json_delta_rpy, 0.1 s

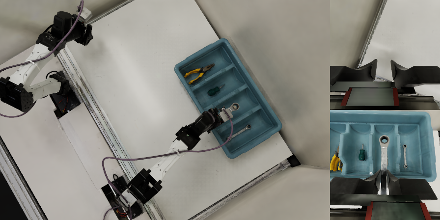R 552 -203 132, 82 -4 -57, -2 -100 4, 19. L 249 447 144, 64 27 -72, 39 -92 1, 47. Camera 294 -176 1340, 6 10 -99, 85 -52 0

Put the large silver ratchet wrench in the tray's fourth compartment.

{"right": {"position": {"x": 8.1, "y": -12.3, "z": -0.1}, "rotation": {"roll": 0.2, "pitch": 0.2, "yaw": -0.2}, "grip": 0.00}, "left": {"grip": 0.54}}
